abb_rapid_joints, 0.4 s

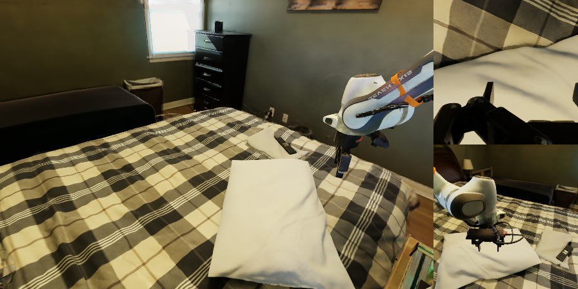R joints -13 -3 -14 -148 -10 143 -47, 376 -208 239, -7 -5 -100, -47 88 -1, 87. Camera 195 553 698, 65 -57 -51, -64 -77 5
MoveAbsJ [-13.1,-3.1,-14.4,-148.2,-10.1,143.2,-47.3], vmax, fine, tool0;
g_MoveTo 86.8;

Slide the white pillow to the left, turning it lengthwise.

MoveAbsJ [-16.3,6.9,-16.2,-142.9,-2.5,149.9,-65.9], vmax, fine, tool0;
